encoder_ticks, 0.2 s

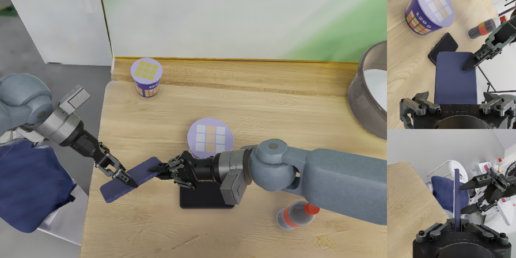R joints -146 -33 88 117 11 12 -11, 382 20 184, 15 83 -54, 60 36 71, 11. L joints -50 -48 110 -90 -99 39 54, 370 72 171, -38 -65 -66, -61 -36 71, 102. Camera 154 7 907, 43 -12 -90, -6 -99 10
387,1673,3048,3374,2175,2186,1921,11,1476,1500,3295,1019,921,2494,2657,102

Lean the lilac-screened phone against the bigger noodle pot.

387,1673,3048,3374,2175,2186,1921,0,1450,1514,3305,1037,953,2506,2708,103
